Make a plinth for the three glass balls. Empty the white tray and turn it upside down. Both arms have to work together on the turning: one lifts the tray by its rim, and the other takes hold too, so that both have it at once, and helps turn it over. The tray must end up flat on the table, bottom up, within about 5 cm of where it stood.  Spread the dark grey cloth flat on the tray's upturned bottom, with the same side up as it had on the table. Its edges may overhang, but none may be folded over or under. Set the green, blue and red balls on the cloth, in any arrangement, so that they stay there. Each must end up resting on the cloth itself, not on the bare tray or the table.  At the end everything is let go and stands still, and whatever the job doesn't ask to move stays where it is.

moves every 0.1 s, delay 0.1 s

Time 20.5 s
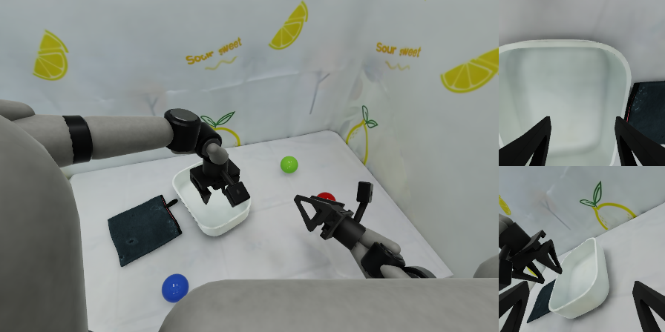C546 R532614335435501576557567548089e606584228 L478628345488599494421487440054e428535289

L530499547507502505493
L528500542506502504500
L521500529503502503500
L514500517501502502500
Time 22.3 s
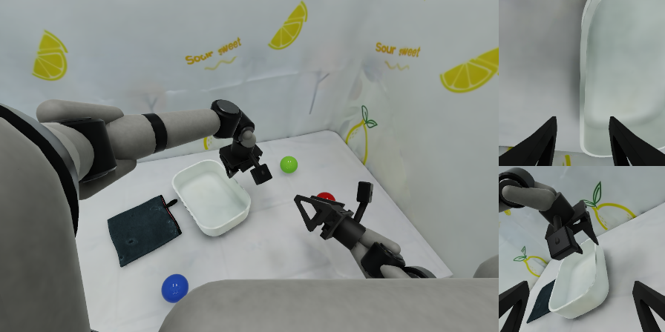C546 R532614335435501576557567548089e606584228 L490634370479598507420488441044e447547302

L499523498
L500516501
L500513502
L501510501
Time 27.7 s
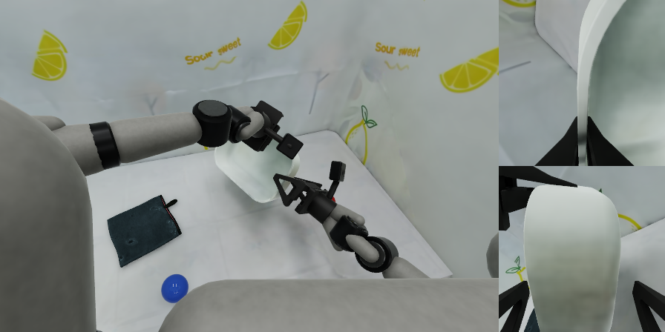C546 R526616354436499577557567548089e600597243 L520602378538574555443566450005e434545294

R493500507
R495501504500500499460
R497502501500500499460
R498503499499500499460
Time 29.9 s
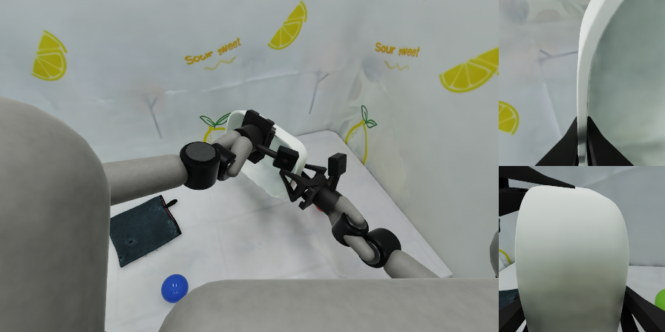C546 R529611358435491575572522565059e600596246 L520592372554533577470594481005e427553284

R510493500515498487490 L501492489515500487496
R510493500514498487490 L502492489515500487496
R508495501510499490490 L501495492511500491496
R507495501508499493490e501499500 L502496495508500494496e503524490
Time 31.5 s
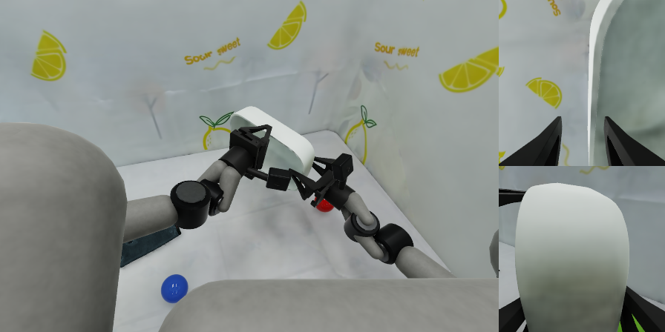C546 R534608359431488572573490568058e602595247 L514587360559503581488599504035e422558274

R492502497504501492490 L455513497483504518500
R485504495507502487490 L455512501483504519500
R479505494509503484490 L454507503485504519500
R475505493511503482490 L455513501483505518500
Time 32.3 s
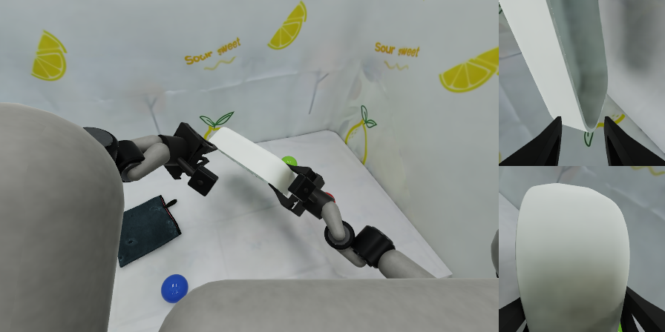C546 R520613354431502573559443557058e599597247 L481599357552565556441574468035e415529264

R475505495512503482490 L457526496483504518500
R474509494512503481490 L461529495483504517500
R474510495512503481490 L463532494483504516500
R473512498513502481490 L464535493483505516500
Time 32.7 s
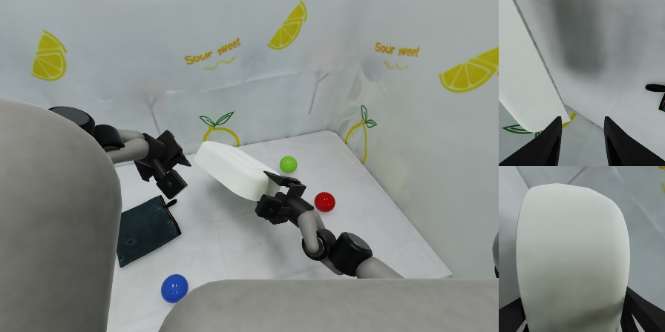C546 R509618351434508575540419544058e593600247 L463611355534588534423547457035e415530267

R473514498513502481490 L464536493484505517500
R472517497512501480490e476510503 L466534493485505516505
R471517497512501480490e474510503 L470531493486505514505
R471517497510501483490 L479521496490503510500
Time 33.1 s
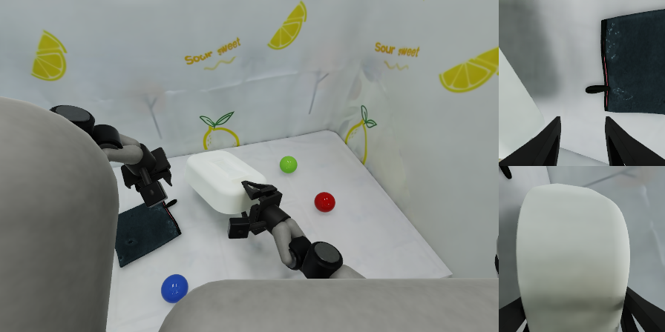C546 R498625349438513578513405527058e586603249 L448625351514598511412517456038e417537273

R472517495508500484490 L487514498493502507500
R482514499507501487490 L494506499497501503500
R487511501507501491490 L496502500
R492511501504501496490 L498500500
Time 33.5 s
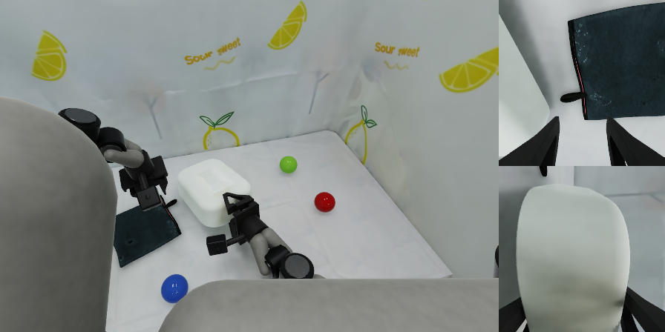C546 R489634347442519579492402518058e579605251 L444631350506600503410507457039e419541277

R496510501 L498499500
R499508501 L498499500
R500508500 L498499500
R502507500500500500514
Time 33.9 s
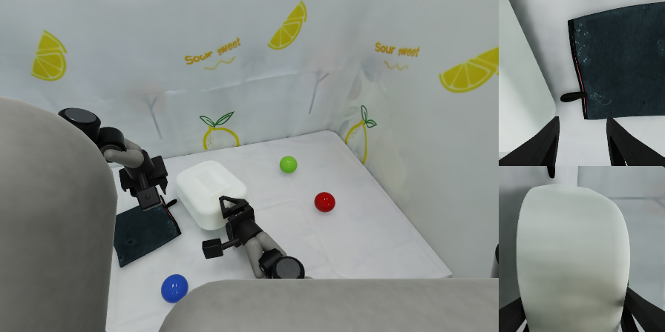C546 R487636347442518580491402515058e575606252 L444630350506600503410507457039e419541277

R502506499500500499508e497501496
R502504499500500499507e498501496
hold
R499501498
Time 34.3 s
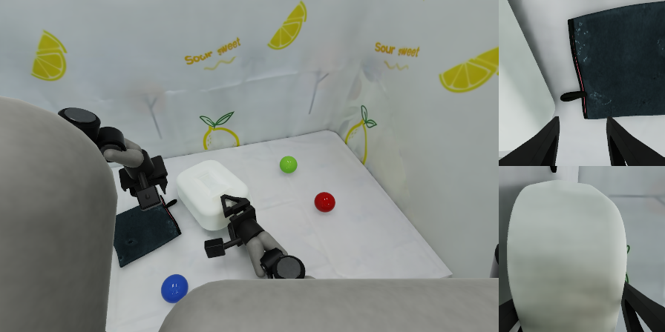C546 R488638349443517580490401513065e575607252 L444630351506600503410507457039e419541277

R499501498
R499499500497500498512
R498498502494501496512
R497501502492500494512
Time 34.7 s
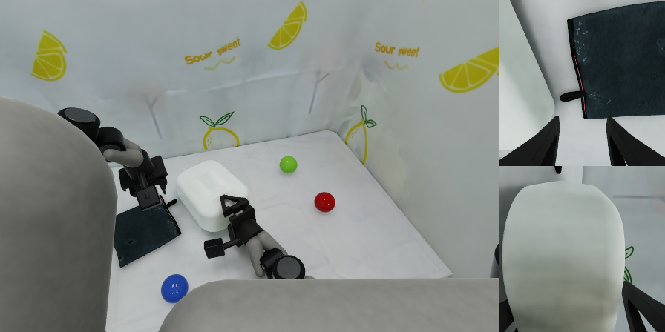C546 R488638348443519580489402516070e575607252 L444630351506600503410507457039e419541277

R499508501490500493506
R502510501490500493507
R502507500491500493505
R507504493494500495500
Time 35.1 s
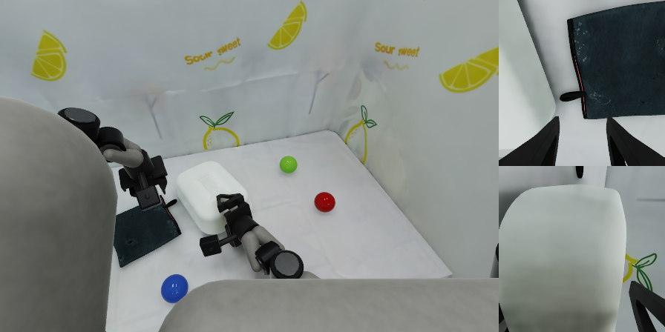C546 R486641348445535576481406529082e575606253 L444630351506600503410507457039e419541277

R512502486496500496500
R516504481496500496500
R516504479496500497500
R514503479497500498500
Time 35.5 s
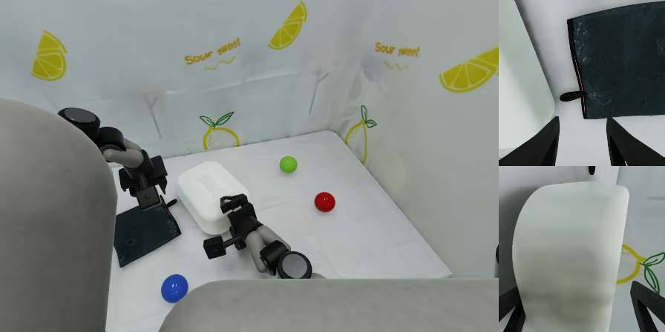C546 R490641345447543573475410535085e580605251 L444630351506600503410507457039e419541277

R513502482497500498500
R508502489
R504503494e502499494
R502503496
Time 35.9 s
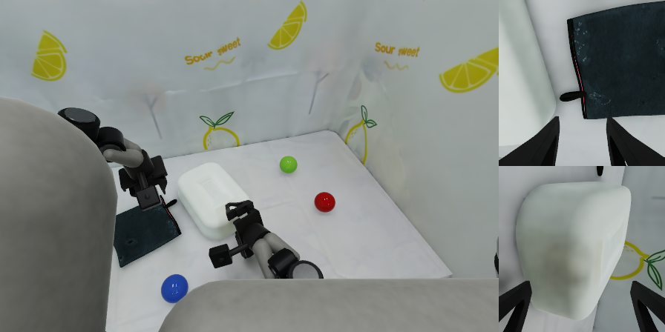C546 R493641340448545572474411537085e584603248 L444630351506600503410507457039e419541277

R502502498
R503501501
R502501501
R502500500
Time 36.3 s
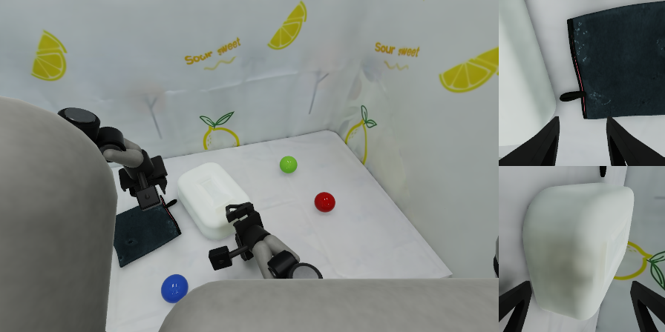C546 R494641339448546572474411538085e585604247 L444630351506600503410507457039e419541277

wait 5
R507493505500498500500 L501510501500497500500
R515485511500495500500 L503521503500494500500
R528475521500492500500 L505535504500490500500
R538465530500491499500 L509544502499489499500
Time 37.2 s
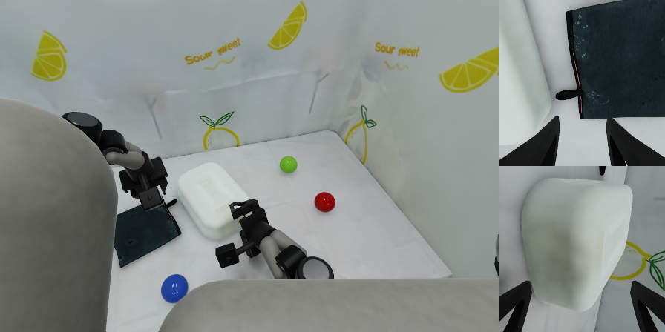C546 R498639341444547569472412538085e589601249 L443635352504600504413506451039e420543278

R543467538494497500500 L509539501499493499500
R540474539488504501500 L507531500499497499500
R530486534484510502500e502496514 L505520502
R523493530483514502500 L503515503
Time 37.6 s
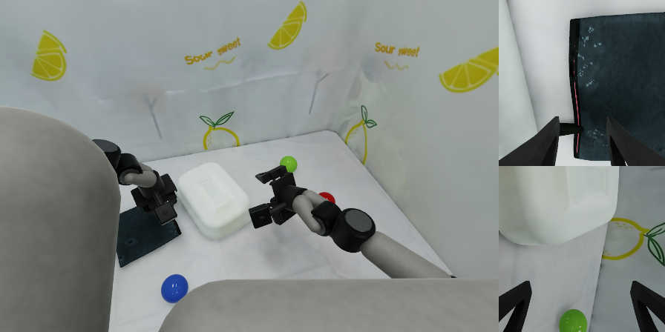C546 R513629354443553563472416546085e600594257 L445649351504600502417505444039e423552280

R519496529482516503500 L503510503
R516496528481516504500 L503508502
R521494534482517503500 L503506499501500499461
R520493533483517503500 L503503499500500499461
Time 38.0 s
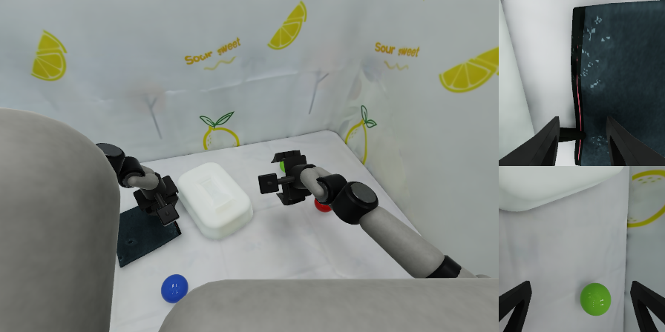C546 R524629366456570556487433573085e596595263 L444653353504600504418506444032e424555281

R518494531483517503500 L503500500500500500476
R518494531482517503500 L502499501500500500493
R517494531482516504500 L502500500500500500493
R517492532483516504500 L502500500500500500493
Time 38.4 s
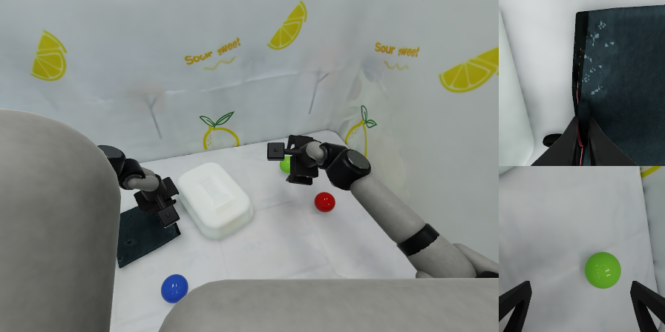C546 R534629378468583545508455589085e589594275 L445654353505600504418506444009e424556281

R515492530484515503500 L502500500
R512492527485514503500
R506492520490510503500
R501493513494506502500
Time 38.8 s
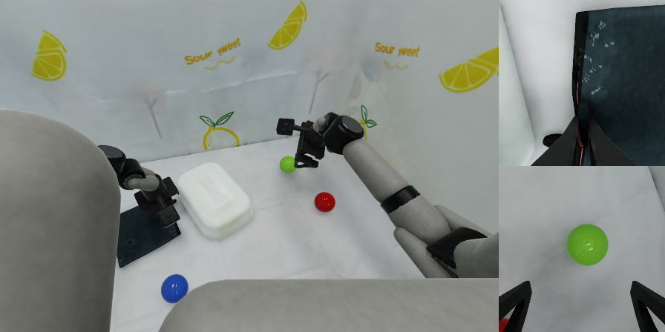C546 R543629388474591532526474593085e583588287 L445654353505600504418506443009e424556281

R497496506497502502500
R496499502
R496499500
R496499500
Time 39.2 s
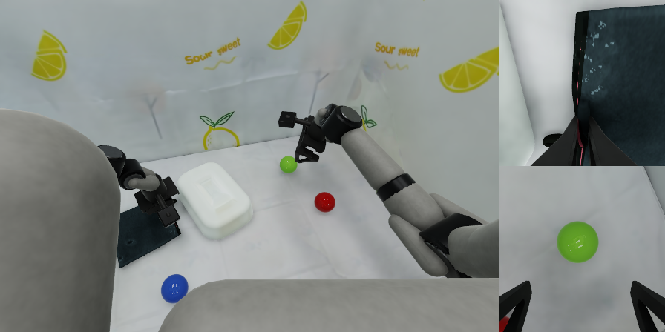C546 R544627391475592529531479593085e581585291 L445654353505600504418506443009e424556281

R495499500
R495499500
R497498500
hold
hold
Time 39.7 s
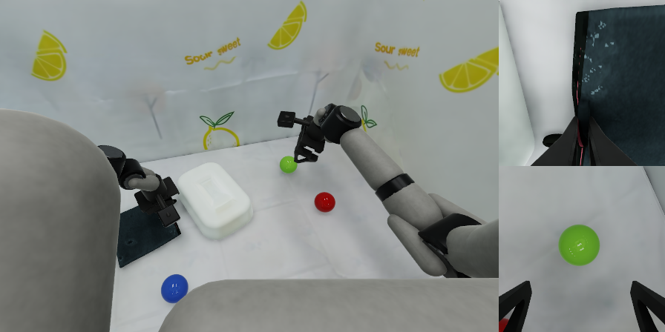C546 R543627391474592529531480593085e581585291 L445654353505600504418506443009e424556281

hold
R497510503 L504489501
R495522505 L508479502
R492536509 L515467502501500498493
R490542512 L514457505502500498493
R489539509 L510460496506499492493
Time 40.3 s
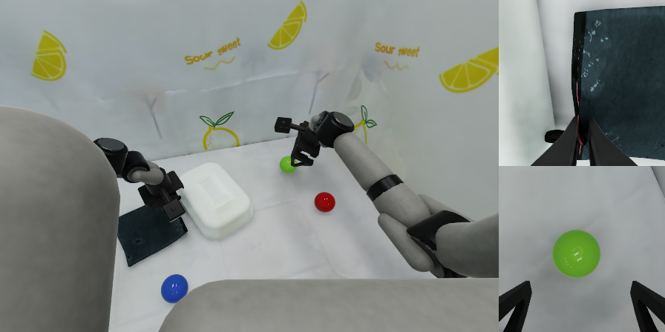C546 R542637394474592529532480593085e576586293 L450646353506600504418507443009e422551279

R489528508 L507467488510499487493
R493518509 L503478483511498485493
R494512508 L504488481510498485493
R495508508 L519492497507498488493
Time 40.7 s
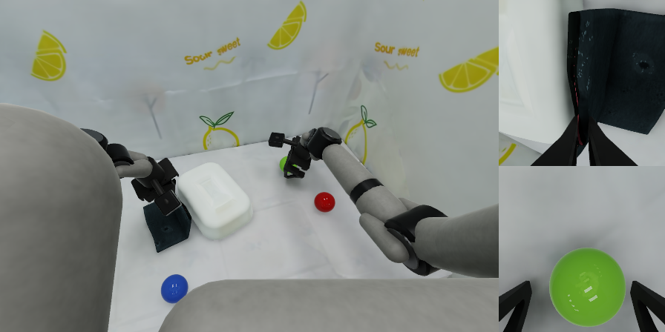C546 R538650395473592527532483593085e569585296 L454632351524595519422530446009e417541273

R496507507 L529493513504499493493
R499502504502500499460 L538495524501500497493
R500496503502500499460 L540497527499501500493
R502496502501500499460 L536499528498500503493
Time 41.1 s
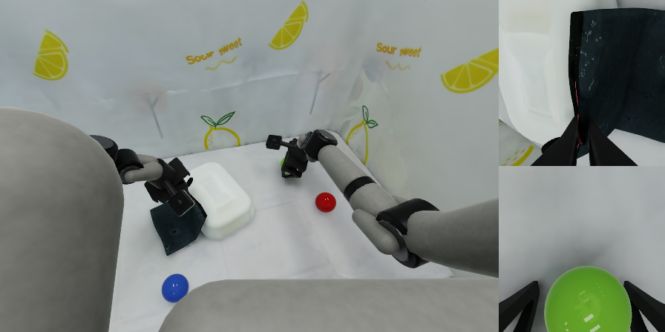C546 R532651394473592527532482593065e561582295 L461631351530593522424537446009e413542271

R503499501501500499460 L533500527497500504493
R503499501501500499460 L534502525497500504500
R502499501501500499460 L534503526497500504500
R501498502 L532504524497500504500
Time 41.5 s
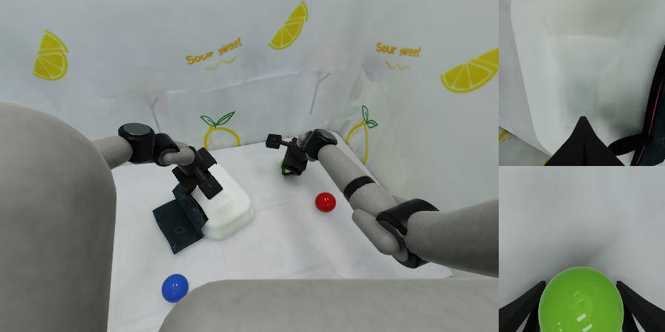C546 R532651394472592528532482593059e561582294 L473633361523596517422529444000e420550280

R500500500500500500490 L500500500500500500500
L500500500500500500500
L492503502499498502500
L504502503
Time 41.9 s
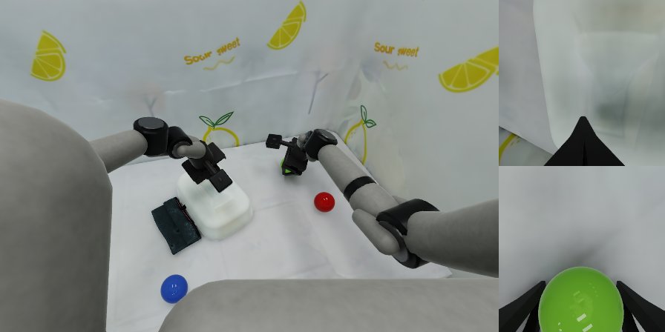C546 R537652397473592528532481593059e566584297 L481634368520597516422526443000e429554287

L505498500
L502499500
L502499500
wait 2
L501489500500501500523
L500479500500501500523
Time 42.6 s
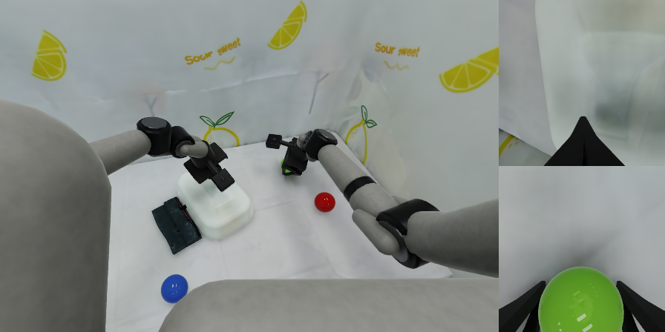C546 R537652397473592528532481593059e566584297 L482635368520597516422526443000e430555288

L483479487497500503536
L463483477496499507521
L449498466493498510513
L445506463492497511500
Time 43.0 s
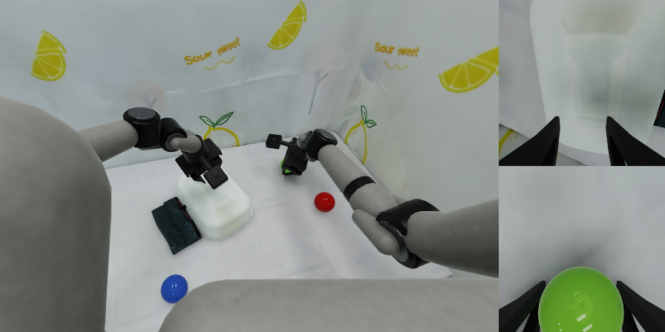C546 R537652397473592528532481593059e566584297 L476628363516598513420521443040e425548284

L447510460492498510500
L448509460493498510500
L450513463493498509500
L452520464493499509500
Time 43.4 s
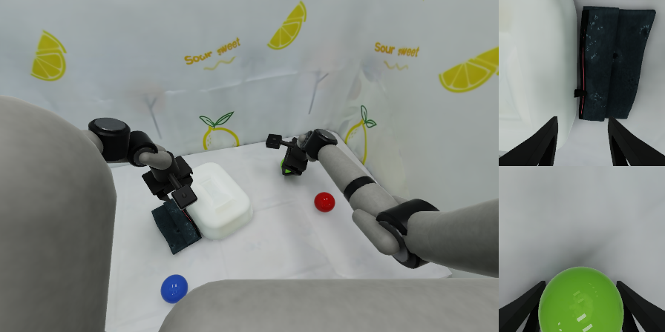C546 R537652397473592528532481593059e566584297 L456631348502600503421504439042e419540276

L467531475495500506500
L483539485497499503500
L494536493
L502529497
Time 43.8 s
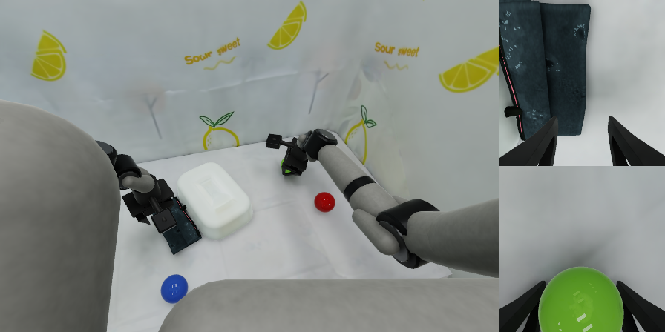C546 R537652397473592528532481593059e566584297 L444643339494600498421494439042e418542273

L500520500
L498515501
L498511501
L498508502
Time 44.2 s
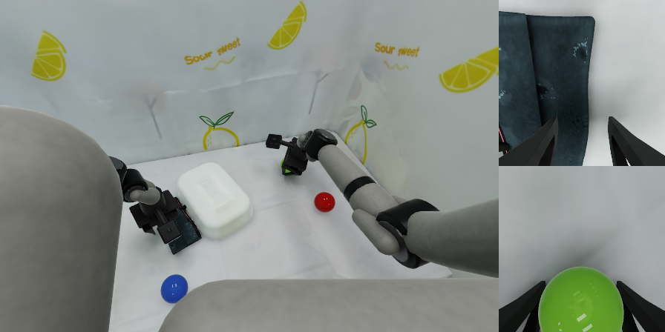C546 R537652397473592528532481593059e566584297 L445652338495600496421494439042e419547275

L499504502500500500460
L498501502500500500460
L497499502501500500473
L496499502501500500493
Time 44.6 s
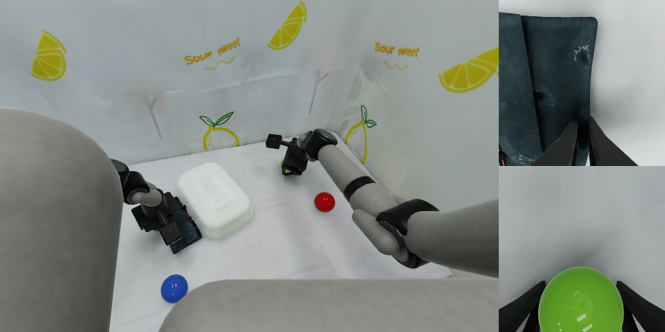C546 R537652397473592528532481593059e566584297 L445653338495600497421494439009e420549275

L497500501500500500493
L497499501500499500493
L497499500
L499500500
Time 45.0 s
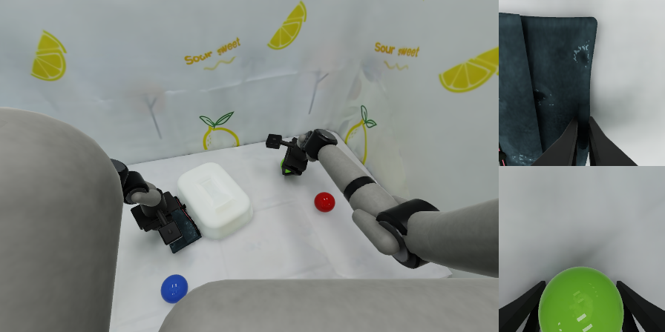C546 R537652397473592528532481593059e566584297 L445653339495600497421494439009e420549275

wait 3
L493497496
L487494491
L480496485498500503493
L479498482496501505493
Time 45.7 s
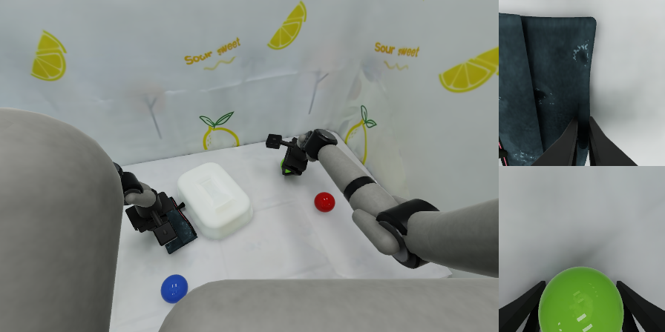C546 R537652397473592528532481593059e566584297 L441653338494600497422494438009e419547274

L486502483495501505493
L489503486495501505493
L495502493498501503523
L498501495499501501523
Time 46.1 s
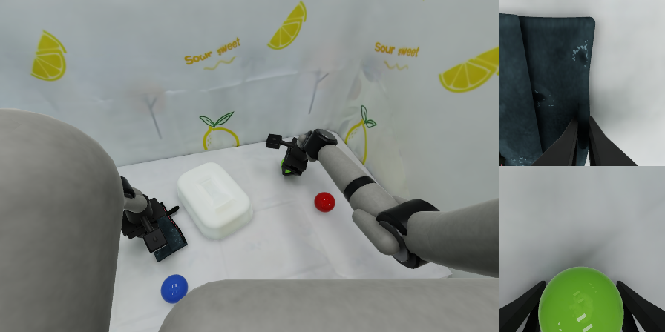C546 R537652397473592528532481593059e566584297 L436653333489599493422487439010e418546273

L499500497499501501518
L499499498
L500499498
L500500497
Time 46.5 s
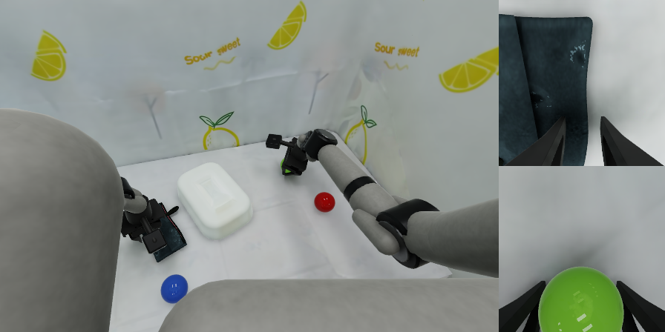C546 R537652397473592528532481593059e566584297 L435653332489599493422487439029e418546273

L499500497
hold
hold
L500488499
L501476500500501499500
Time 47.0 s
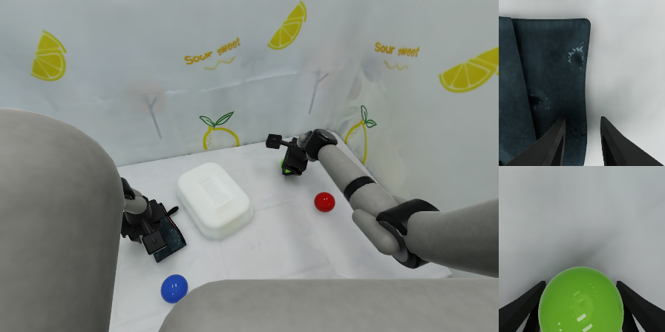C546 R537652397473592528532481593059e566584297 L435653331488599492422485440029e418545272

L514461513503505494505
L524451526507509491505
L532451532508512489508
L532454532509512488506
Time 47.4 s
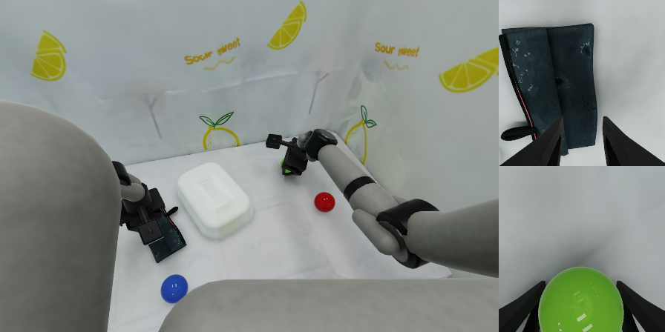C546 R537652397473592528532481593059e566584297 L440640335494600495415492448034e417538271

L525468523506508491505
L520478516504506493500
L513488510503503495500
L508494506502501497500
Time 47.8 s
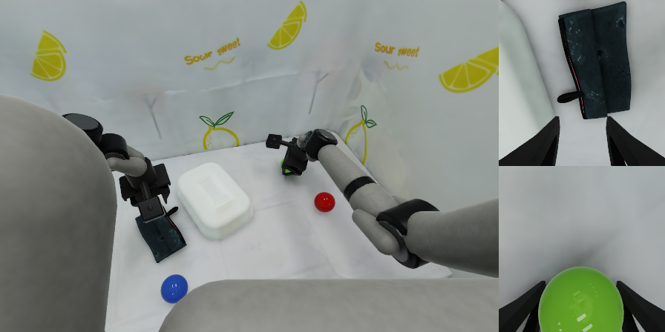C546 R537652397473592528532481593059e566584297 L447629342503600502410504457039e417535272

L505497504
L504497503
L504497503
L504497503
L504498503
L504498503
L503498502
hold
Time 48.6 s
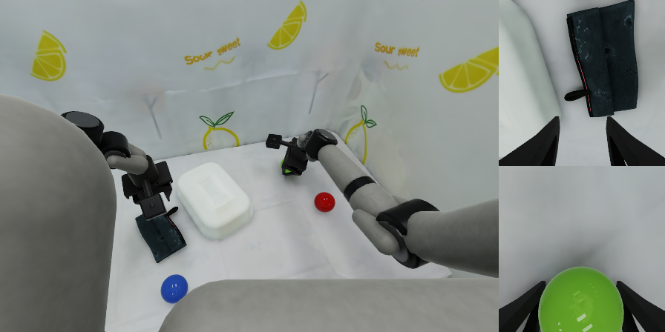C546 R537652397473592528532481593059e566584297 L448628343504600503409505458039e418535273

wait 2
L501508501500495499500
L501518501500491500500
L502532499499486500500
L503541497498483500500
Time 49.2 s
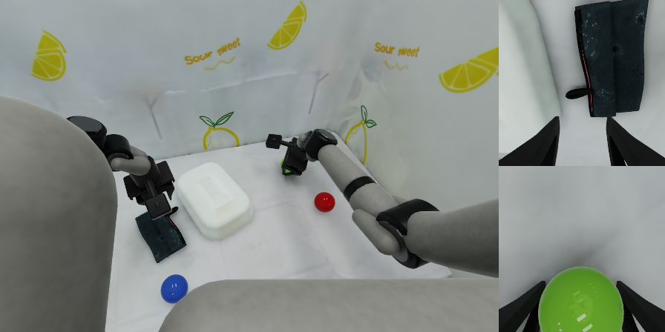C546 R537652397473592528532481593059e566584297 L449630345505600505412507452039e418536273

L503541494498488499500
L501537493498494500500
L498527497
L497520498
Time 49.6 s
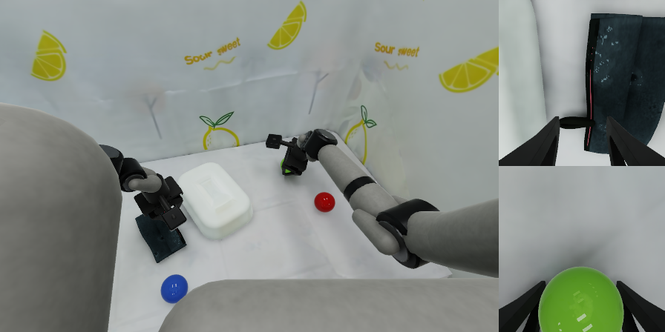C546 R537652397473592528532481593059e566584297 L451645344506600505422508438039e419545275

L497514499
L497512498
L497508498500500501461
L497504499500500501461
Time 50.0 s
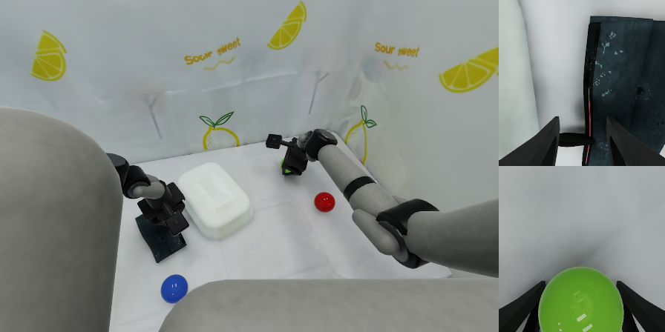C546 R537652397473592528532481593059e566584297 L451650344506600504422507438039e420548276

L495502500500499501476
L495502499500499501493
L495502499500499501493
L495502499499500501493
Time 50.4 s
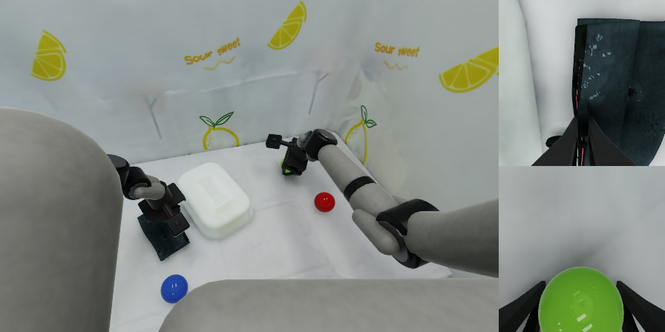C546 R537652397473592528532481593059e566584297 L451650344506600505422508438008e420549276

L496501499
L498500500
hold
hold
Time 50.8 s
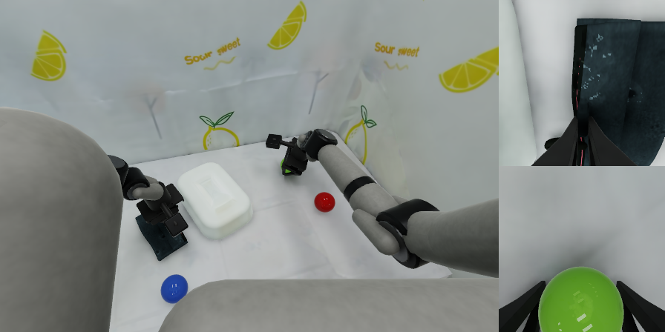C546 R537652397473592528532481593059e566584297 L450651344505600504422507437008e420548275

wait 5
L501492501503500497493
L502484501505501494493
L504471502509502489493
L505463503511502486493
L510459509511502485493
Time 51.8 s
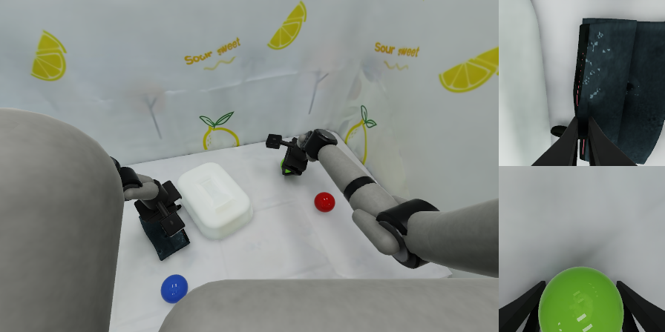C546 R537652397473592528532481593059e566584297 L452645344516598512422520441008e418545273

L515459514511502486493
L526471521507501491493
L534484525503500495493
L538494528500500499493
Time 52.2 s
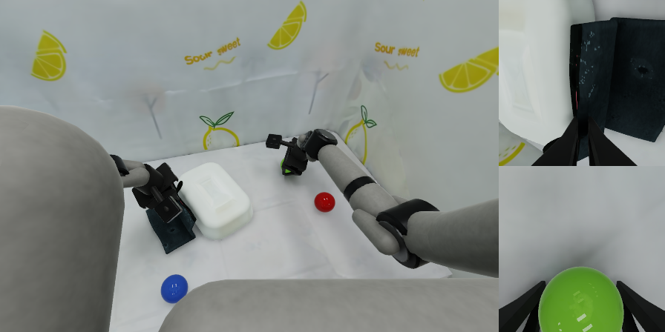C546 R537652397473592528532481593059e566584297 L459632350530593522425538446008e417540271

L537499527498500501494
L534501526497499503494
L534501525497499503494
L535502524497500503494
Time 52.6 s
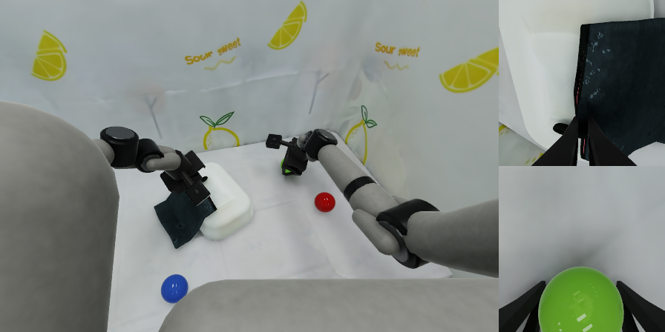C546 R537652397473592528532481593059e566584297 L470633359527594520423534445008e421547279

L534503524497500504494
L533504523497500504494
L531504522498500503494
L527504519499500502494
